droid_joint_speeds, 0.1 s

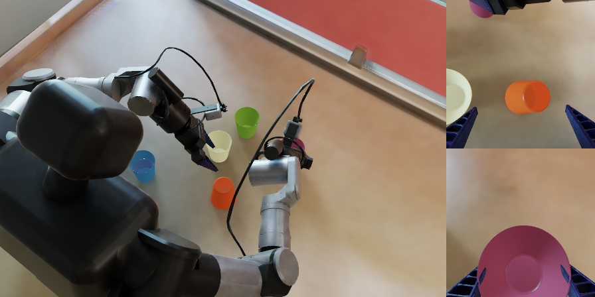R joints -39 -34 31 -80 -27 47 -66, 579 -185 73, 72 17 -67, 23 -97 0, 76. L joints -51 41 -45 -102 70 61 75, 391 -36 154, 17 -64 -75, -70 -61 36, 102. Camera -126 -432 1300, 42 29 -86, 57 -82 0

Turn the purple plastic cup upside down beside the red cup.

[-0.01, -0.22, -0.25, -0.36, -0.46, 0.25, 0.07, 0.34, 0.15, 0.04, 0.20, 0.16, 0.34, -0.17, 0.17, 0.00]
